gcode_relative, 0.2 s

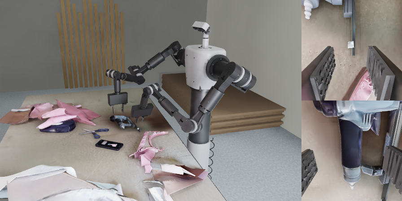R 583 -218 108, 1 1 -100, -100 -7 -1, 64. L 478 -14 105, 3 -47 -88, -100 -6 0, 33. Camera 985 1618 874, -32 -88 -34, -94 34 0

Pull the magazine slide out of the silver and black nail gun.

M2
